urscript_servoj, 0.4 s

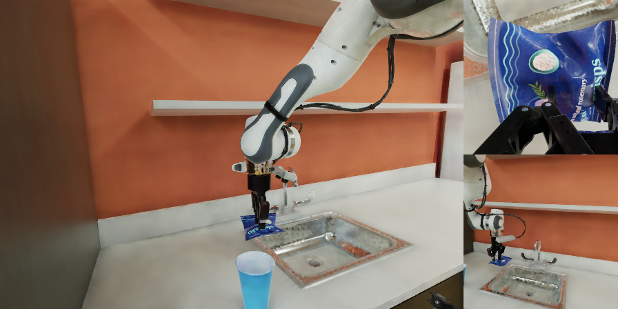R joints 4 23 8 -119 -4 141 -62, 571 128 108, -1 1 -100, -96 27 1, 44. Camera -40 473 425, 92 -38 -12, -39 -92 -4
servoj([0.0739, 0.3954, 0.1450, -2.0785, -0.0773, 2.4589, -1.0740])
rq_move(127)

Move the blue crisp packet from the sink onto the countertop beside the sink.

servoj([0.1538, 0.5478, 0.1509, -1.8978, -0.1060, 2.4252, -0.9766])
rq_move(126)
